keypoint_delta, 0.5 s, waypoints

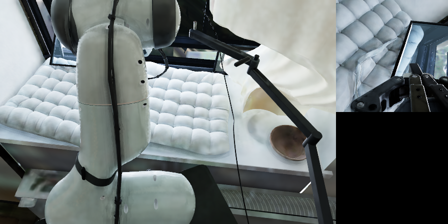R -261 652 865, -79 58 19, -19 -53 82, 0. Camera 849, 0 77 64, 100 0 0

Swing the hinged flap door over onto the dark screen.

R502598550489465547500470540
